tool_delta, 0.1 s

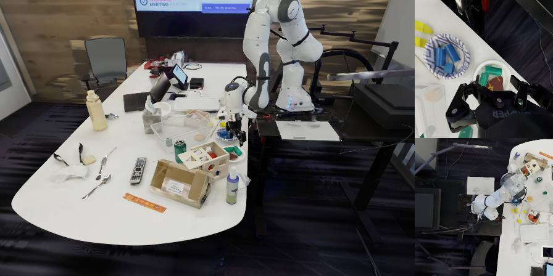R 162 758 1111, 14 98 10, 54 1 -84, 86. Camera 838, 0 55 84, 100 0 0

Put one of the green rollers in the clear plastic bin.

R503498501500498503501
